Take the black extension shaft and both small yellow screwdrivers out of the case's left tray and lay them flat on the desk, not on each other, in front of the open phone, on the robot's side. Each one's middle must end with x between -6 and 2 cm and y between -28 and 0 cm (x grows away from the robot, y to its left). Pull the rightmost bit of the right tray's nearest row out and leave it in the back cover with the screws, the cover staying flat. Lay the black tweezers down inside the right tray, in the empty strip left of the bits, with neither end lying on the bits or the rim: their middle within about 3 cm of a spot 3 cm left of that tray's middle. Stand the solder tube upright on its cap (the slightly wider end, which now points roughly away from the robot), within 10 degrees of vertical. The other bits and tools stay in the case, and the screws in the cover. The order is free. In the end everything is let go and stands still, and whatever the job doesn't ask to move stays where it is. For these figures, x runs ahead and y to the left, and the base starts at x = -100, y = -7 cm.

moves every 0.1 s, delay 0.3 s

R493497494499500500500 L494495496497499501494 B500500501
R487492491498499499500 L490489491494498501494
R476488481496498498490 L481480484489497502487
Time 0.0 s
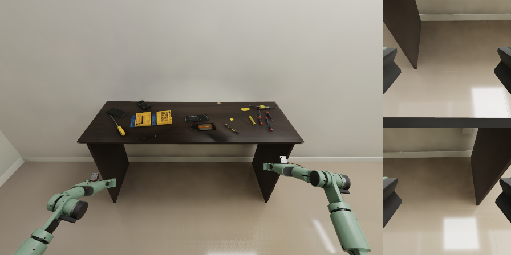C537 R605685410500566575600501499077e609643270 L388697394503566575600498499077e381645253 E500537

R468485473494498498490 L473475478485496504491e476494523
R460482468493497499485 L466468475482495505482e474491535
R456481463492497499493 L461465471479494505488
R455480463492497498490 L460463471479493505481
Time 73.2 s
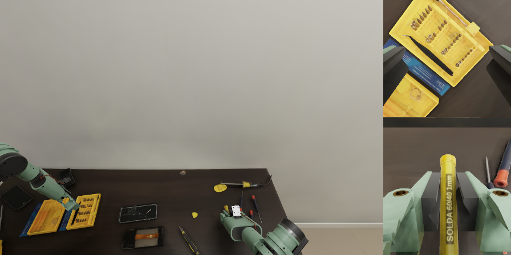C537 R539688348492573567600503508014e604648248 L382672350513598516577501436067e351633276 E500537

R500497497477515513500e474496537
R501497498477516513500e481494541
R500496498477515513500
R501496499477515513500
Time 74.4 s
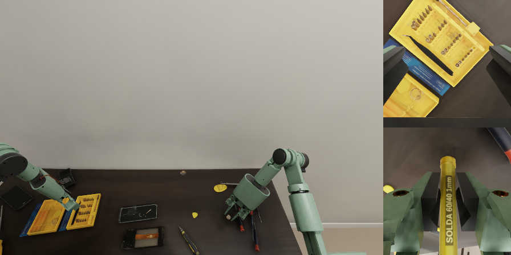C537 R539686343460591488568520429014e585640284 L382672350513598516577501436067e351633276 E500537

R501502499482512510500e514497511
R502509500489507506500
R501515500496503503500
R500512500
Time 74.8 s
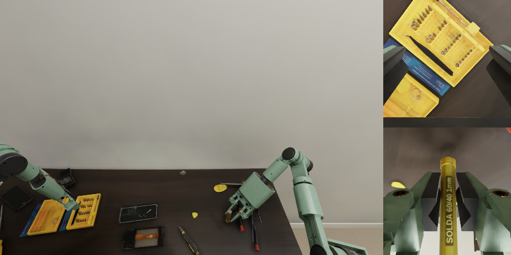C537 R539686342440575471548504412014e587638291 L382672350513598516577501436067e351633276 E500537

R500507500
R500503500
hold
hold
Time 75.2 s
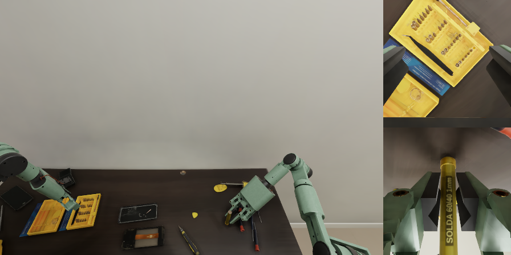C537 R539690342436570469543499410014e589637293 L382672350513598516577501436067e351633276 E500537

hold
R500500500500500500526
R500500500500500500526
R500499500500500500519
hold
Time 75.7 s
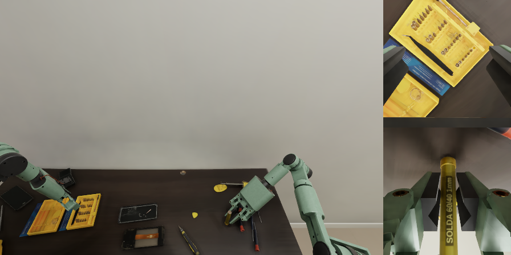C537 R539691342436570469543500410017e589637292 L382672350513598516577501436067e351633276 E500537

hold
hold
hold
R505494502
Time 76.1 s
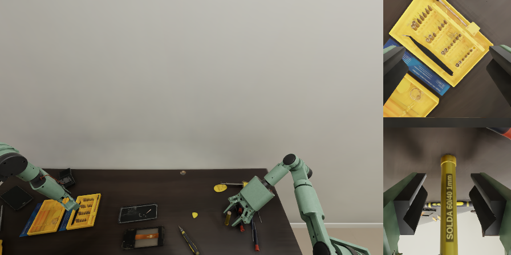C537 R539691342435570469543500410039e589637293 L382672350513598516577501436067e351633276 E500537

R509488504
R516479508
R521472511
R523470512
R523471511
R517478509
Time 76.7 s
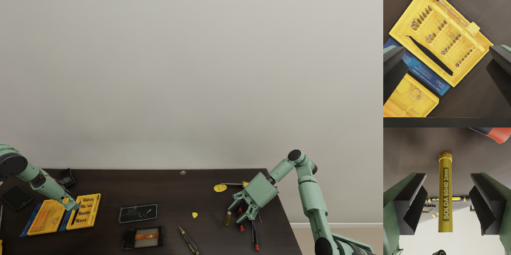C537 R544685344436570468543499410039e592636295 L382672350513598516577501436067e351633276 E500537

R512485506
R506492503
R501498500
hold
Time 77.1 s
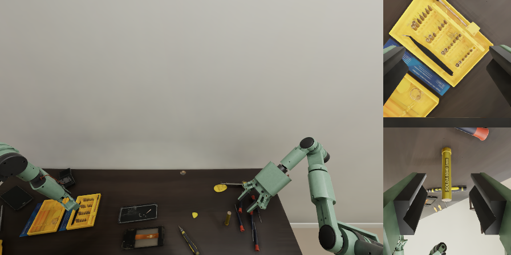C537 R553674348436570469543499410039e596633301 L382672350513598516577501436067e351633276 E500537

hold
hold
hold
hold
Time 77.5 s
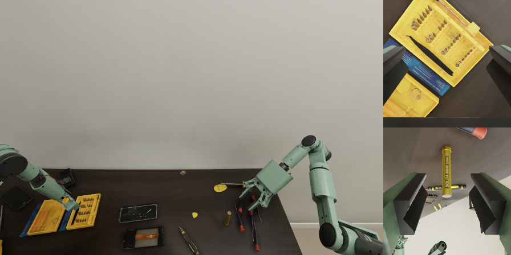C537 R554673349436570469543500410039e597633302 L382672350513598516577501436067e351633276 E500537

hold
hold
hold
hold
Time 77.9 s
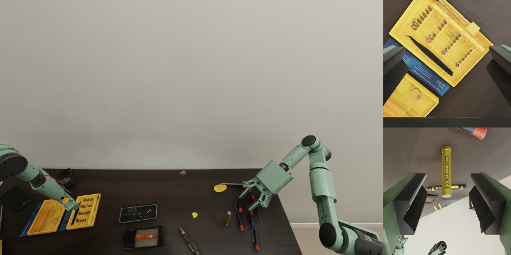C537 R554673349436570469543500410039e597633302 L382672350513598516577501436067e351633276 E500537

hold
hold
hold
hold
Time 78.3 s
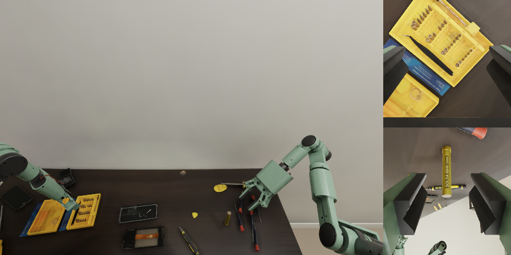C537 R554673349436570469543500410039e597633302 L382672350513598516577501436067e351633276 E500537

done
